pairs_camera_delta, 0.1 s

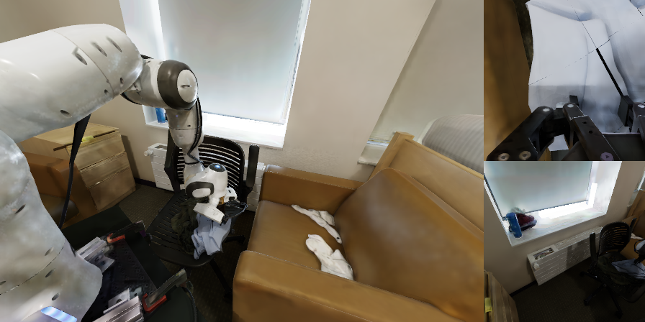R -127 325 825, -8 87 49, -91 -26 33, 42. Camera 458, 7 -87 -48

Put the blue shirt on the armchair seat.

position x=+1 y=+1 z=-1 grip=-40
